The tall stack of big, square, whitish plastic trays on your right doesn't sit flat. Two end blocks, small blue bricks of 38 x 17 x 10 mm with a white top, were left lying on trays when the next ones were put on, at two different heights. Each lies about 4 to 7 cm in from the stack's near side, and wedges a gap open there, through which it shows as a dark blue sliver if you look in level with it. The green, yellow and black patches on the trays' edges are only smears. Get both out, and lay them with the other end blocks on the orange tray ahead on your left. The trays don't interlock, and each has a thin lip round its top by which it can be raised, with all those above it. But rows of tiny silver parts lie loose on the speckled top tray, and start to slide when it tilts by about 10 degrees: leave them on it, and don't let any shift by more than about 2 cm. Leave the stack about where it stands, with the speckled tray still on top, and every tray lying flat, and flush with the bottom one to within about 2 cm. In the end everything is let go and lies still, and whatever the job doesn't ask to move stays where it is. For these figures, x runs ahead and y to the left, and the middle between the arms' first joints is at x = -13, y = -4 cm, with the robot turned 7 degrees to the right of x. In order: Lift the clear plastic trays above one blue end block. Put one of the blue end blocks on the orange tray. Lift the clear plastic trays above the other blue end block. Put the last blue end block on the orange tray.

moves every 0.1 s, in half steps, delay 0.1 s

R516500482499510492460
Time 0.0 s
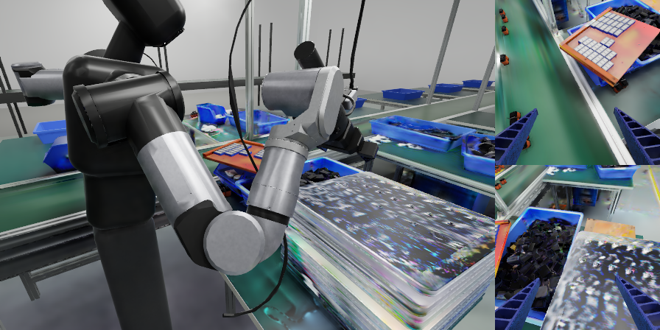C523 R562559401555556562575500433104e496563325 L421563527579560515516504401103e326522465

R530500462497520483460
R535500451497526480471
R538498446496528478490
R538498446496528475500
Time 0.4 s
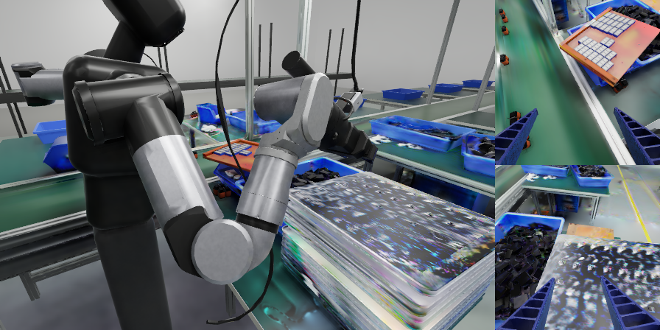C523 R569558393570549551563490423063e492566324 L421563527579560515516504401103e326522465

R537502448496528478500
R536504450496526478500
R537502448496526478500
R532506444498528479500
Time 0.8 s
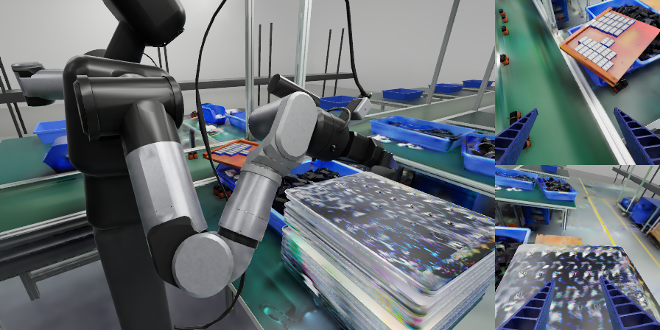C523 R578557381587536533542478412062e484571324 L421563527579560515516504401103e326522465

R531504443499528477500
R520510438503524478500
R512512432506524477500
R505512452505516486500
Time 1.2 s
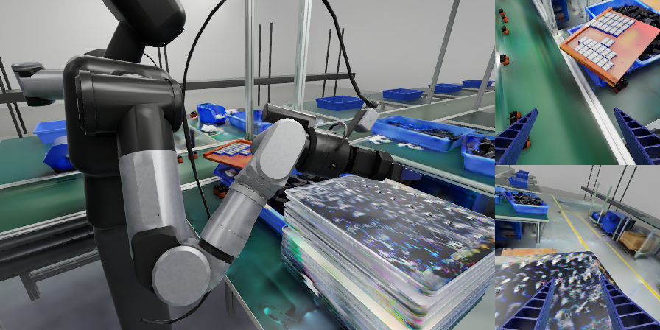C523 R584557368597519515520473406062e473578327 L421563527579560515516504401103e326522465

R487512459510508490500
R473508444516508484500
R470512435515508486500
R460512447517502490500
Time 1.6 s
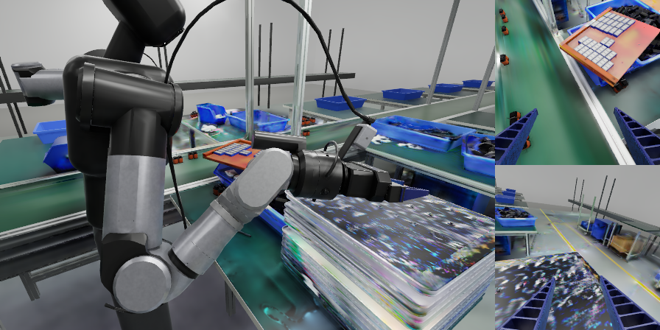C523 R581559358599508509511480403062e458581328 L421563527579560515516504401103e326522465

R447512454522496493500
R444514455521494495500e401462459
R441512455519492494500e404448456
R437514460518488496500
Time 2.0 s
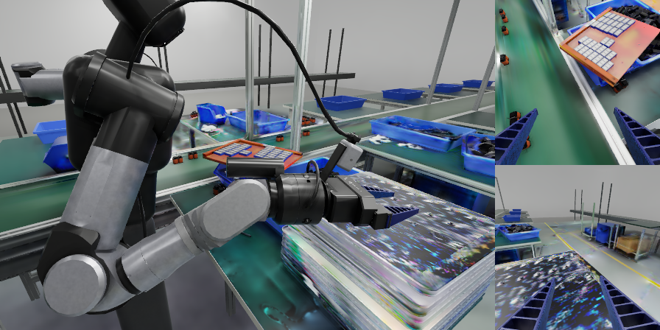C523 R571561349599500513513495401062e439576322 L421563527579560515516504401103e326522465

R439516459520490497500
R440518460520490497500
R437518460521490498500
R438520463520488500500
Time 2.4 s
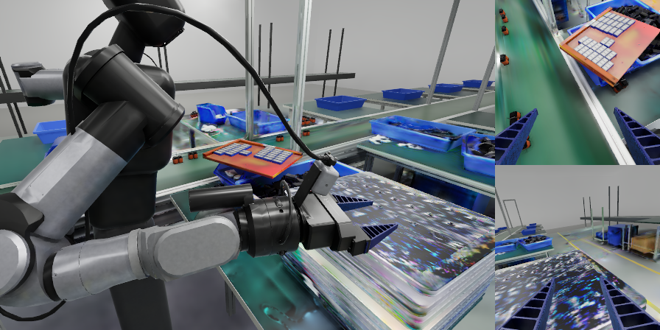C523 R558563342597493522522510403062e423563316 L421563527579560515516504401103e326522465

R437524467516488499500
R438530470513486499500
R439534471512486501500
R447548484498484503500
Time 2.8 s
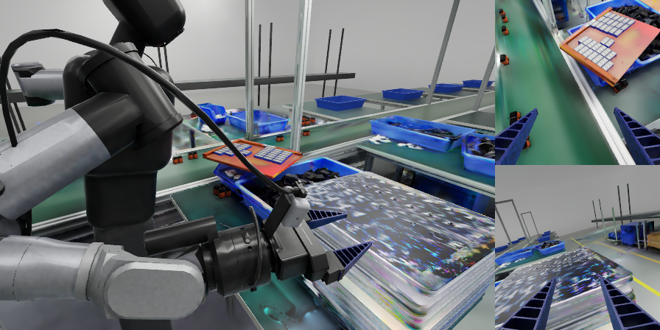C523 R544567335594487531534521408062e415547310 L421563527579560515516504401103e326522465

R454560499485482507500
R462552505485486507500
R474546509483488507500
R481542513481488506500
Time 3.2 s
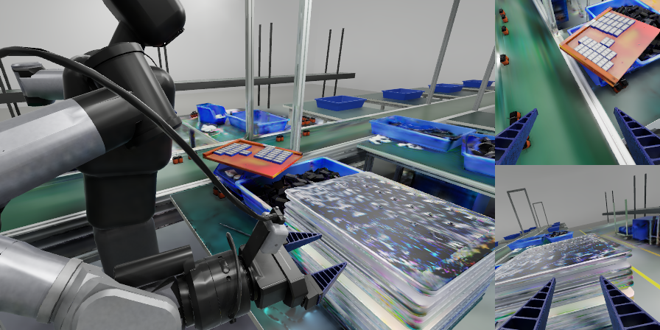C523 R536577336591494541542514410062e415541306 L421563527579560515516504401103e326522465

R483536513485490504500
R487530511488492503500
R494516505493496503500
R495512504493496503500
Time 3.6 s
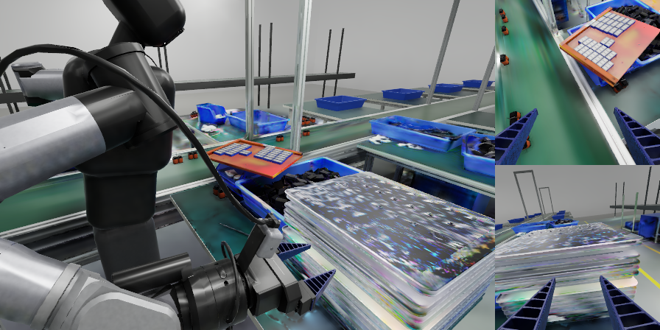C523 R534583338588500547547507412062e417539304 L421563527579560515516504401103e326522465

R494516505492496501500
R494516505492496501500
R494514505493498503500
R494514505493498503500
